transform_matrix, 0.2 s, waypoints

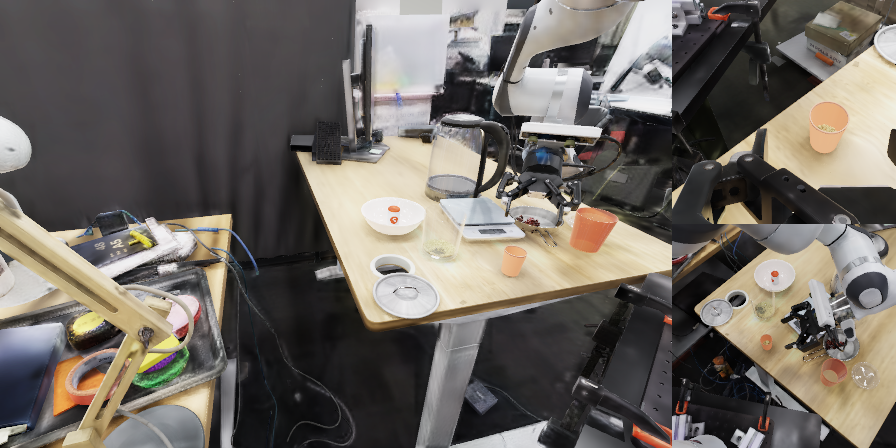R 382 -140 100, -27 80 -54, 95 32 -1, 88. Camera 216 540 411, 65 -59 -48, -67 -74 -1
matrix: -0.159 0.948 -0.274 0.382 0.515 0.316 0.797 -0.140 0.842 -0.014 -0.539 0.100; gripper: 0.088

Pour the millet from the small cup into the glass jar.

matrix: -0.154 0.963 -0.220 0.386 0.553 0.269 0.789 -0.130 0.819 0.000 -0.574 0.082; gripper: 0.089
